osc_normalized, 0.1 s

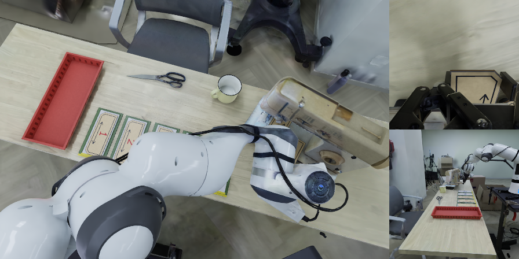R 505 -566 77, 25 -10 -96, 36 93 0, 68. Camera 302 -248 910, 34 1 -94, 21 -98 6

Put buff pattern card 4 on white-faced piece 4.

[-0.084, 0.036, 0.006, 0.000, 0.000, 0.000, 0.36]
